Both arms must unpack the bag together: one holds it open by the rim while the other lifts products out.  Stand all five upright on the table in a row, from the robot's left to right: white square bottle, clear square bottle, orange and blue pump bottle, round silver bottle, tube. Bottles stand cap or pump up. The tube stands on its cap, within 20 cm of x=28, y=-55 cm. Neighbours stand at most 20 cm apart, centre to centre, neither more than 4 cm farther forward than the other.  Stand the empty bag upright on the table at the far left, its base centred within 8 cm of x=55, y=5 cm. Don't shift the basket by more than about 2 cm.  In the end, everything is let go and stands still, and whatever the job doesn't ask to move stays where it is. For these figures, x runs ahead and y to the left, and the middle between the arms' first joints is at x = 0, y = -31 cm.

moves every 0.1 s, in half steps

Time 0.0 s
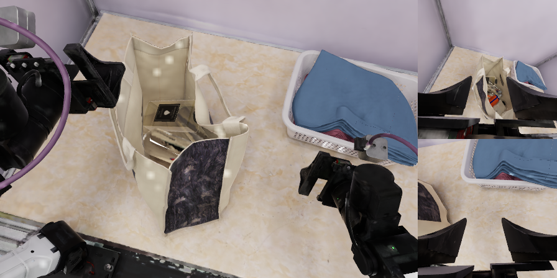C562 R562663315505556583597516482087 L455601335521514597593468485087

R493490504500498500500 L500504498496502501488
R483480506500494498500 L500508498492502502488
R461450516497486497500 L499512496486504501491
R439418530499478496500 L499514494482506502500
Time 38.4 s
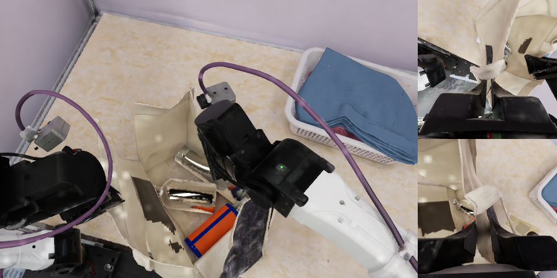C562 R503645318480575563593495536019 L461635292522586546581458540008

R500500498500498500473 L507500494
R497506488494496500489 L507500494
R497506488494496500492 L507500494
R498506490494496500493 L507500494
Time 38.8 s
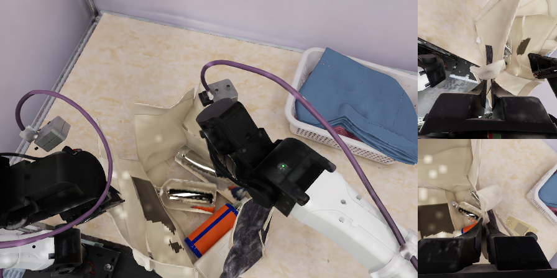C562 R503645319480574564594495535007 L461635292522586546581457540008

R499506490496498499493 L507500494
R499506490 L507500494
R499506490 L507500494
R500506492 L507500494
R500506492 L507500494
R500504492 L507500494
R500504492 L507500494
R500504494 L507500494
R504504501496496501494 L504500499
R509504510495496503494 L503500503
R515502527494490508494 L499500511498506500494
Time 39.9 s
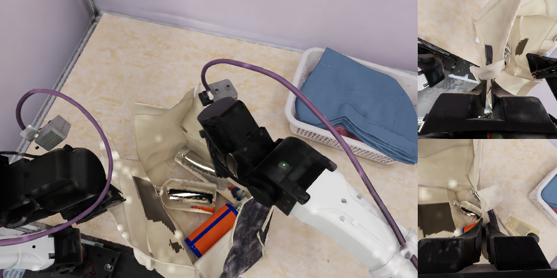C562 R503645319477575562593498537007 L462635293524586545580456541008

R521500542492488510494 L494502518499508502494
R527498559495486512494 L486504524501510506494
R526498570499484511494 L478508526504512509494
R519502574501482510494 L470508528510512514494
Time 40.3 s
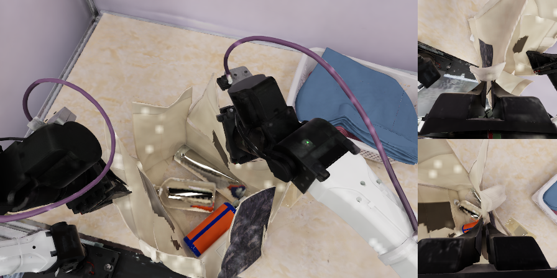C562 R508644324469577556592508539007 L464633296529586542579453541008

R511502576502478510494 L464510530514514515494
R506502573505478511494 L462510530515514517494
R504500571507478511494 L460512531517514518494
R498498558509482510494 L463512526516512521494
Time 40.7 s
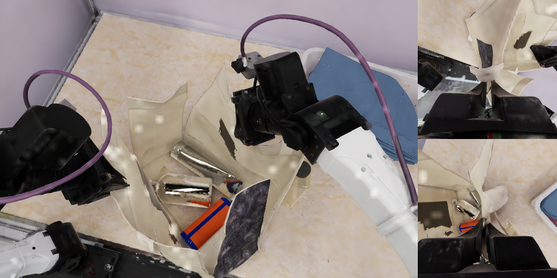C562 R513645332462578550589516543006 L463633299531585542580452537008

R492494549510482508494 L464512521518510520494
R488492536514484505494 L465512517516508521494
R486490533515486502494 L467512515513506519494
R487490530516488500494 L466512513513504519494
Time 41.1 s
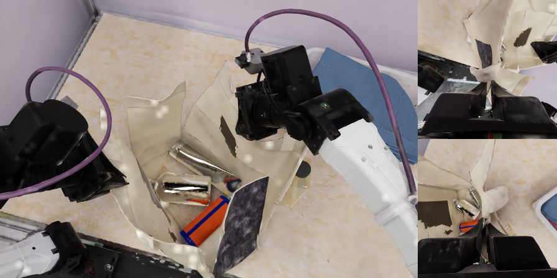C562 R513646334459577548588519544006 L462633299532584543581452534007

R487490530516488500494 L466512513513502519494
R487490530516488500494 L466512513513500519494
R487490530516488500494 L467512515511500520494
R487490530515490500494 L469512514511500520494
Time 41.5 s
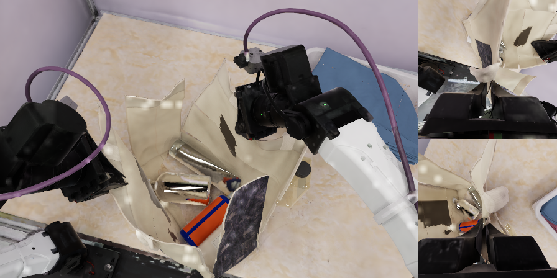C562 R513646334458577548587518546006 L462633299533584543581452532007

R488490526515492500494 L469512514511500518494
R489490523513494501494 L470512512509498518494
R491490521513494501494 L470512512509498518494
R492490518511496501494 L472512511508498516494
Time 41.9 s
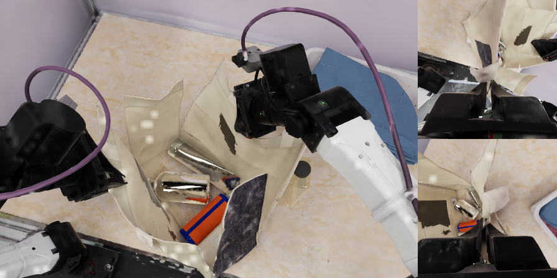C562 R513646335458577549586517547006 L462633300532584544582452532007

R492488517511496501494 L472512511508498516494
R492488517509498502494 L471512509508498516494
R493488514509498502494 L474512511508498516494
R493488512509498502494 L474512511508498516494
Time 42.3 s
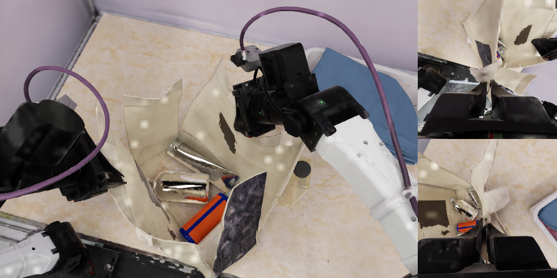C562 R512646336458576549586516549007 L461633300532584545582452531007

R494488510507498502494 L478510512508498515494
R494488510507500502494 L478510512505496513494
R496488509507500502494 L480510511505496513494
R496488507505500503494 L480510509505496513494
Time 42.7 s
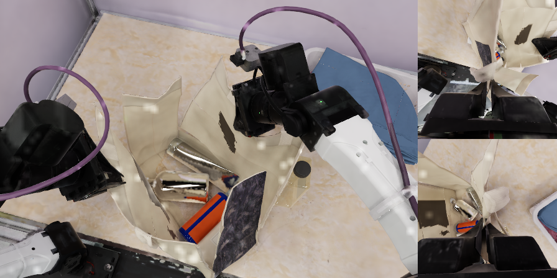C562 R512646336458576549586516549007 L461633300532583545583452530007

R496488507505500503494 L480510509505496513494
R496488507505500503494 L480510509505496513494
R495488505505500503540 L480510509505496513494
R497488505505500503540 L480510509505496511494
R499492502502502501540 L482510509505496511494
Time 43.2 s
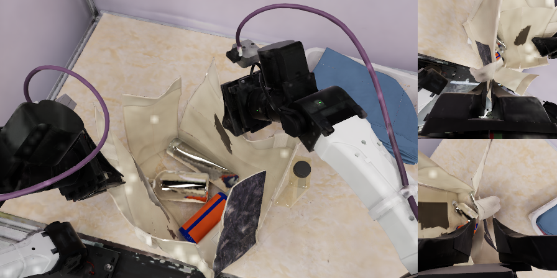C562 R509644339454571552583515553045 L461633300532583545583452529007

R514504490493508498540 L482510509505496511494
R519512485488508495539 L482510511503494512494
R519512485488508495525 L482510511503494512494
R519512485488508495500 L482510511503494512494
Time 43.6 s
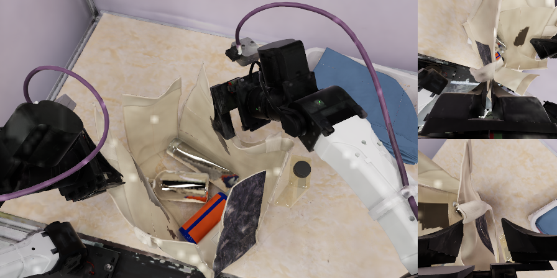C562 R509643339453571552583515554086 L461633300532583545583452529007

R517512485489508497500 L482510511505494511494
R514510488491508496500 L482510511503494512494
R511506493495506497500 L482510511503494512494
R507502496 L482510511503494512494
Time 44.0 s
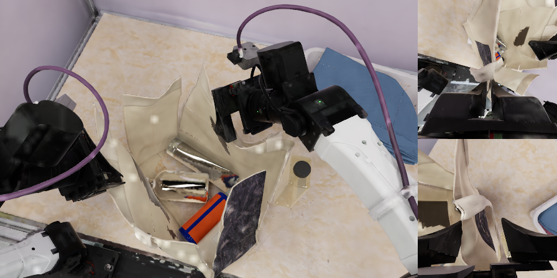C562 R511645337456574550585516551086 L461633300532583545583452529007

R504498501 L482510511503494512494
R504486499502500501500 L480510503503494512494
R505476495505500503500 L477510498503492512494
R512444489510500506500 L473510490503492512494
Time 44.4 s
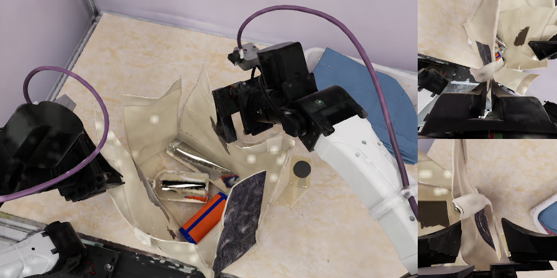C562 R511645336456575550585516550086 L460633300531583546583453529007

R516410482517500508500 L472510486501490510494
R514372467525496508500 L471510485498488509494
R510348456533490506500 L475508484497488505494
R464370422542464487500 L481506480497490503494
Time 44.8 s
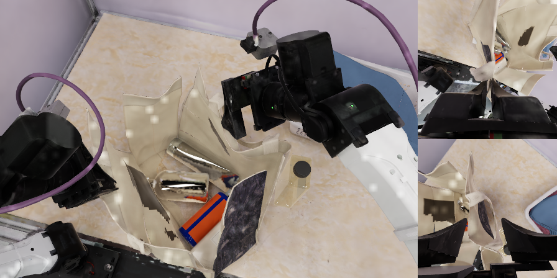C562 R513625332454566559584512552086 L457635297527584547585456530007

R420408394549438467500 L482504480496490501494
R374472383551414448500 L488500485496490499494
R364516396552406437500 L493498489495490497494
R380572440543412440500 L498494492496492493494
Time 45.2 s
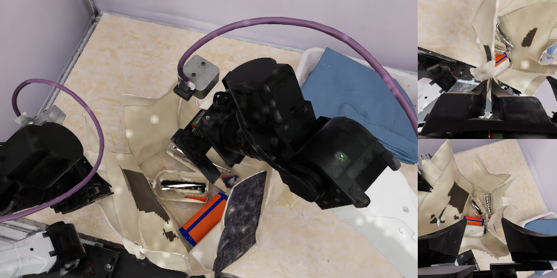C562 R493620312443564551556485581086 L456636296524585547586458531007

R386614475533418444500 L500494492496492493494
R410654502510434456500 L500494492496494493494
R427670514492448469500 L500494492496494493494
R443670512475458484500 L500494494496494493494
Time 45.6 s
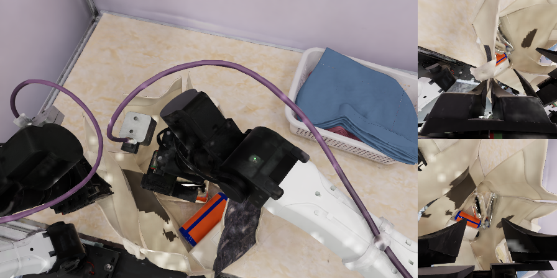C562 R482642309447577536526474593086 L456636296524585547585458532007

R446660507466462494500 L502494491497496495494
R450650506461468502500 L502494493
R451648502458472504500 L501494496
R455626493463474507500 L503494497
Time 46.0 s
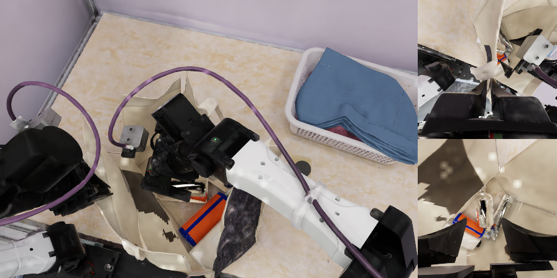C562 R477665312448584514516493599086 L455636296524585547584458535007

R456602490468476510500 L503494495
R463564493479480514500 L503494497
R466536496485484516500 L503494497
R471512499494486516500 L503494497
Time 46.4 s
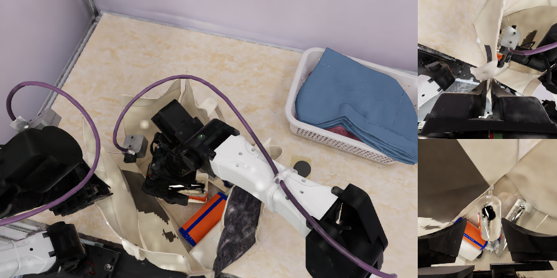C562 R475677311448585501511505599086 L455636296524585547583457535007

R473502499497488513500 L503494497
R477502500499488513500 L503494497
R479504499499490511500 L503496497
R483508498498490509500 L503498497
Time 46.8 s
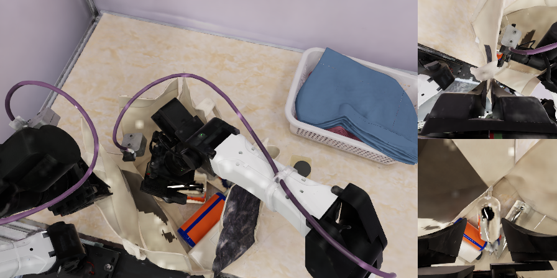C562 R474676311446584501510506599086 L455635295524585547583457535007

R483508498498490507500 L503498497
R487508497498492507500
R489506499499494504500
R496500499
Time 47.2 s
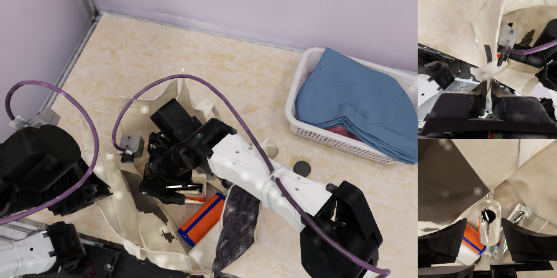C562 R472677310443582498506507600086 L455635295524585546583457535007

hold
hold
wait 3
R501512504497500497500
R500524508494500493500
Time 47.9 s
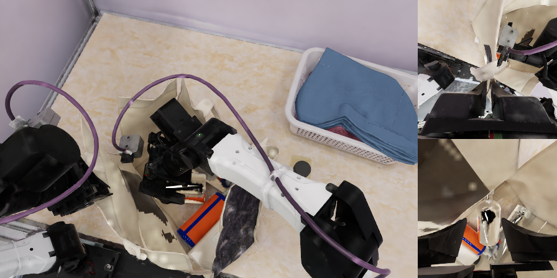C562 R472677311443582497506507600086 L456635295525585546583457535007

R499546513492498492500
R501566510489498488500
R503572497489496488500
R503566489492496492500
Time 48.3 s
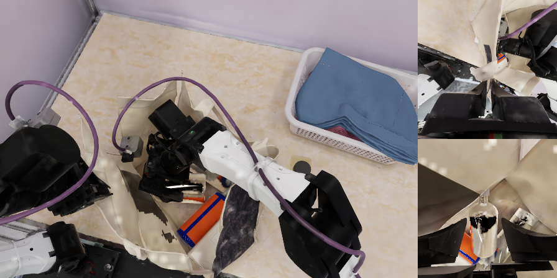C562 R471686313446584494506510599086 L456635295525585546583457535007

R501546487497496495500
R499540488
R505540486495498495500
R506540484495498495500
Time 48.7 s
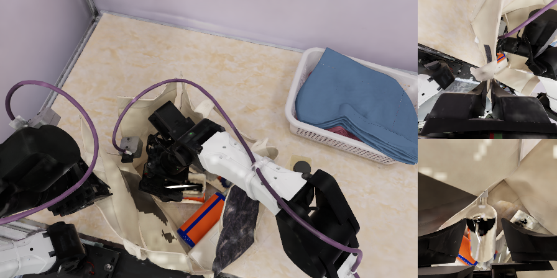C562 R470687314445583495505509599086 L456635295525585546583457535007

R508538483494498493500
R508536483492498494500
R508532483492498494500
R508532483492498494500
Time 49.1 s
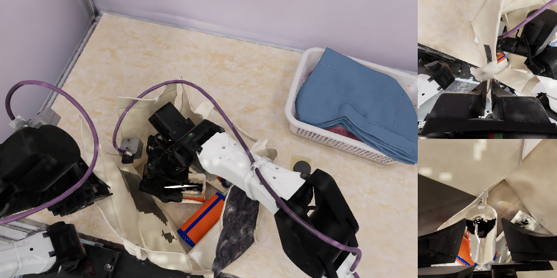C562 R470688314445584495505509599086 L455635295525585546583457535007

R508530483494500493500
R507522486495500495500
R504510491
hold
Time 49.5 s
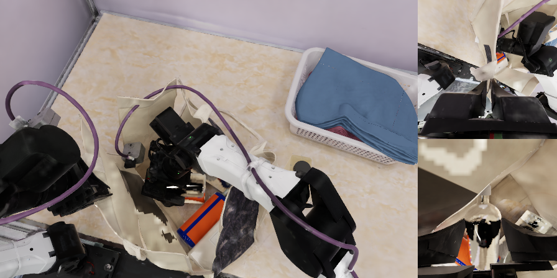C562 R472692312447585492505512599086 L455635295524585546583457535007

hold
hold
R498498499500500500460
R498498499500500500460
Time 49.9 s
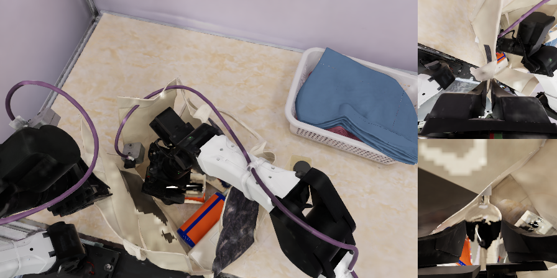C562 R472692312447585492505512599073 L455635295524585546583457535007

R500498500500500500460
R500498502502500500460
R500498502502500500460
R500498502502500500460
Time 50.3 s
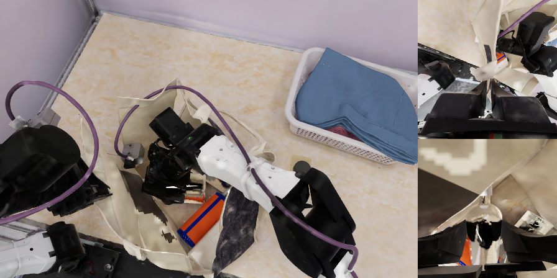C562 R471692312447585492505512599072 L455635295524585546583457535007

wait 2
R501490514502514500490
R502482526502528500490
R505474536502540500490
R507464544502548500490
R510452549504546501490
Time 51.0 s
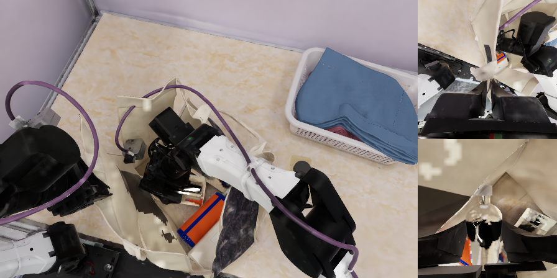C562 R471692313448585495516516597072 L455635295524585546583457535007

R511440551509544502490
R517420543514536505490
R524402539519528510490
R539354525528526514490
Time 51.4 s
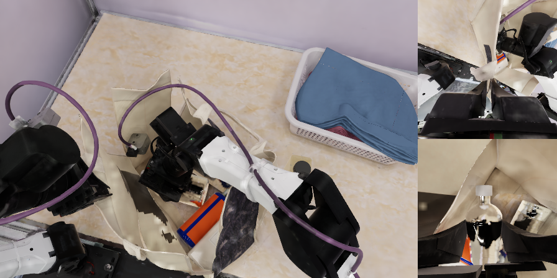C562 R473691315450586503528513595072 L455635295524585546583457535007

R551306508535524516490
R563254488545526513490
R569224470552528510490
R568212466555532513490
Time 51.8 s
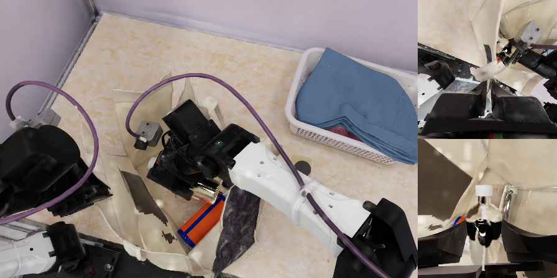C562 R481666312450584522536497593072 L456635295525585546583457535007

R561214464554532517490
R566222477544538526490
R574220498536542536490
R582212512530546546490
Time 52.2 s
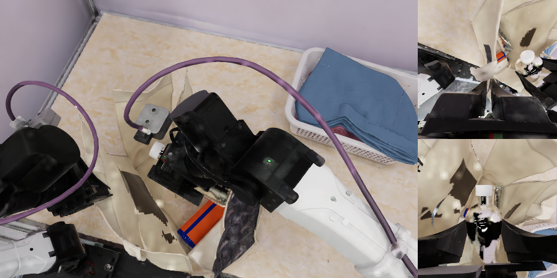C562 R487634306448576539545486588072 L456635295525585546583457535007

R587206509528546553490
R631238504525552551490
R671278498522558546490
R717356493515568535490
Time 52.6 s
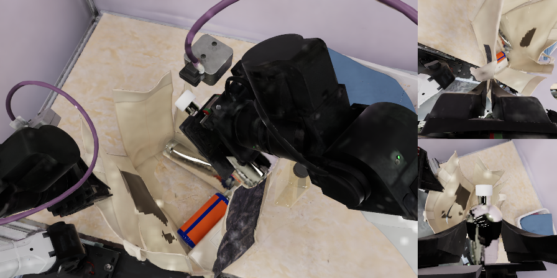C562 R503604309446564555566491575072 L456635295525585546583457535007

R741402489513576528490
R744426486517584525490
R740438485518588522490
R722462481510580506490
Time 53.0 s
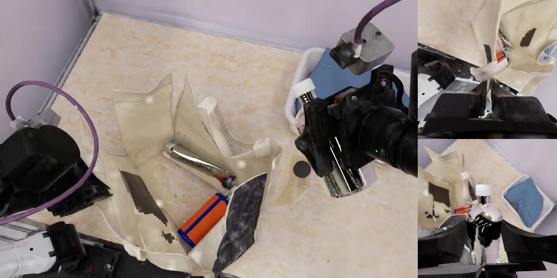C562 R541600308471563572591495541072 L456635295525585546583457535007

R711488478499568490490
R685536457470532472490
R669572435447500462490
R651594421447478468490
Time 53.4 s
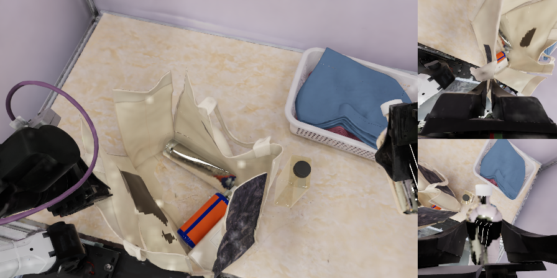C562 R574611304497581559598490518072 L456635295525585546583457535007

R639604413455466476490
R632608409471464493490
R624608413480462503490
R584612442488454519490
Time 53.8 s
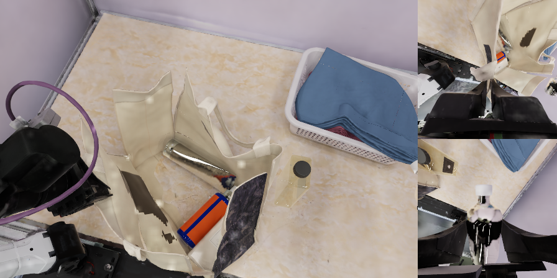C562 R598634289493594534597498525072 L456635295525585546583457535007

R546622468490444533490
R510638498506438525490
R497644511526440514490
R495636514544450495490
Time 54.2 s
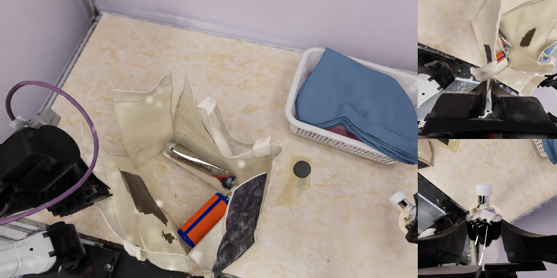C562 R600662284468592522586518548072 L455635295525585546583457535007

R502622518554456484490
R511590528550468479490
R519566534545478480490
R524540539535488483490
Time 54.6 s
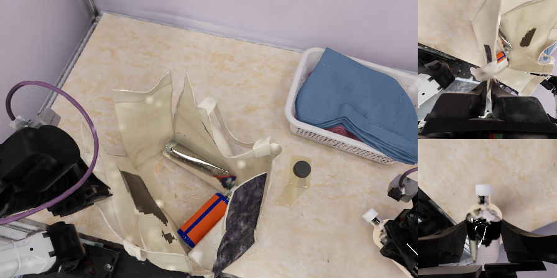C562 R598681282467590530578508562072 L455635295525585546583457535007

R523528535528494487490
R517512527520498491490
R512504522516500496490
R508494516512500499490
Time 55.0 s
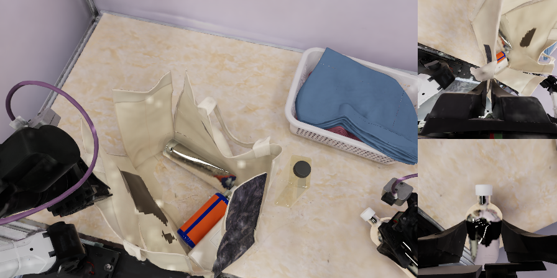C562 R600687284470589534577501564072 L455635295525585546583457535007

R504486516511500501490
R501482512511500501490
R501480510511500501490
R500480508509502502490
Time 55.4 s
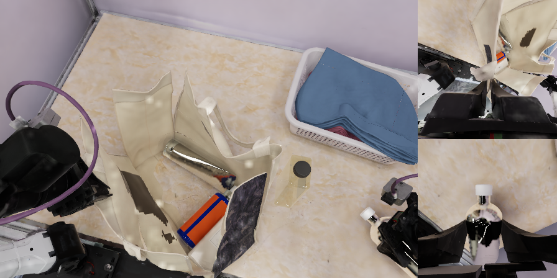C562 R600687285470589535576500565072 L455635295525585546583457535007

R500480508509502502490
R500482506509502502490
R500482508508500500490
R501484506
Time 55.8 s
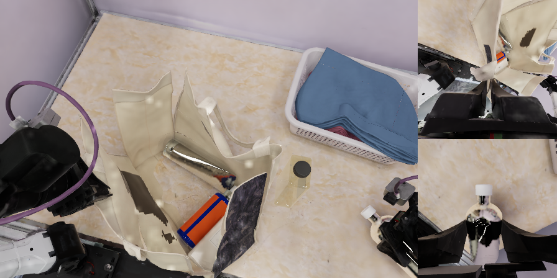C562 R600686285470587538577499564072 L455635295525585546583457535007

R501486506
R500490502
R502494501
R502496501
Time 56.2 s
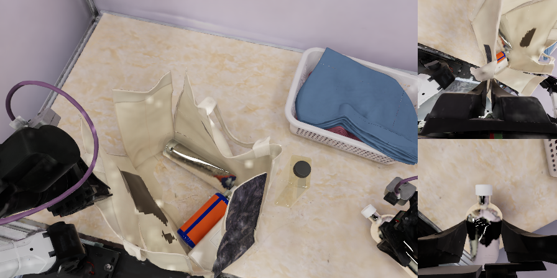C562 R600685285470587539577498564072 L455635295525585546583457535007

R505496503
R505498503
hold
hold
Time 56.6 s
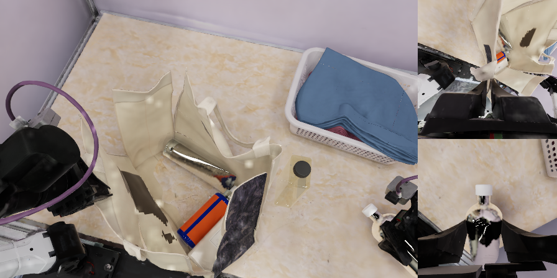C562 R600685286470587539577498564072 L455635295525585546583457535007

hold
R501512498490500494505
R501520498481500488500
R503538495465500474500
